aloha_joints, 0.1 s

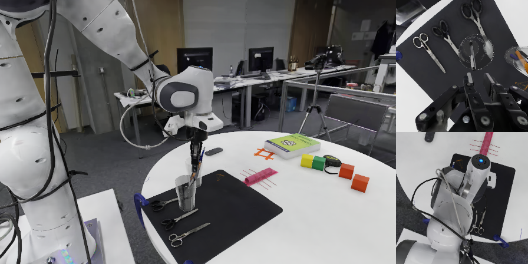R joints 4 -5 -1 -146 5 137 29, 428 29 177, -7 6 -100, 51 86 1, 24. Camera 132 -586 579, 42 83 -37, 89 -46 -3
[0.063, -0.091, -0.018, -2.555, 0.092, 2.394, 0.505, 0.28]

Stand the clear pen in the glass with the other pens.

[0.065, -0.072, -0.017, -2.565, 0.098, 2.422, 0.496, 0.27]
